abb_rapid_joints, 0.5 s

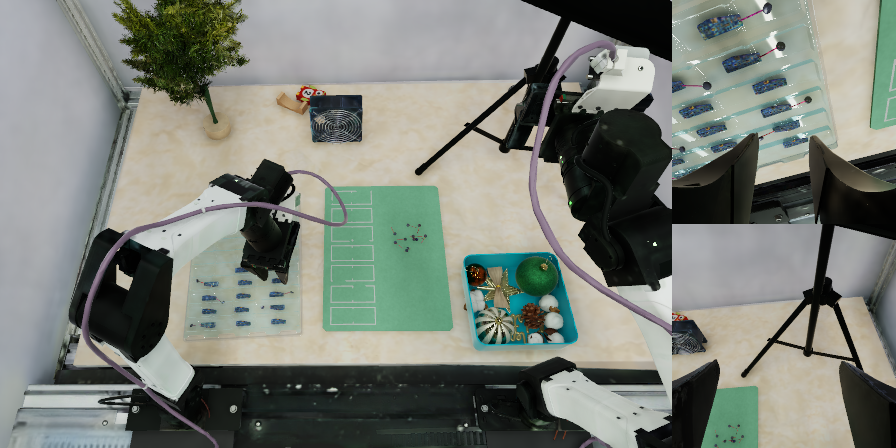R joints 21 56 78 -28 24 4, 315 -265 424, 99 -7 -11, -8 -100 -4, 86. L joints -27 95 63 -50 6 -14, 238 155 62, 6 -16 -99, -23 -96 14, 39. Camera -155 16 959, 49 2 -87, 0 -100 -2
T_ROB_R: MoveAbsJ [20.5,56.2,78.1,-27.6,24.3,4.3], vmax, fine, tool0;
T_ROB_R: g_MoveTo 86.2;
T_ROB_L: MoveAbsJ [-27.0,94.9,63.0,-50.4,6.2,-14.3], vmax, fine, tool0;
T_ROB_L: g_MoveTo 39.1;

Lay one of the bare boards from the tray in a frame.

T_ROB_L: MoveAbsJ [-37.5,85.1,52.9,-50.9,-4.0,-37.7], vmax, fine, tool0;
T_ROB_L: g_MoveTo 38.9;
